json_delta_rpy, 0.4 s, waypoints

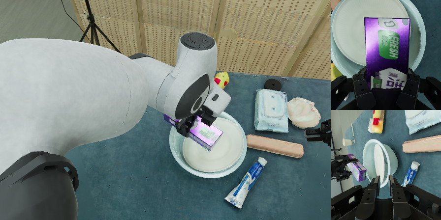R 447 -318 238, 14 75 -65, -12 -63 -76, 17. L 473 2 170, -3 -6 -100, -85 52 -1, 58. Camera 90 34 847, 53 7 -84, 13 -99 0

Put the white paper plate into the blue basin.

{"right": {"position": {"x": -0.2, "y": -0.4, "z": 0.0}}, "left": {"position": {"x": 7.9, "y": -68.4, "z": -4.6}, "rotation": {"roll": -1.0, "pitch": 1.0, "yaw": 1.0}, "grip": 0.21}}
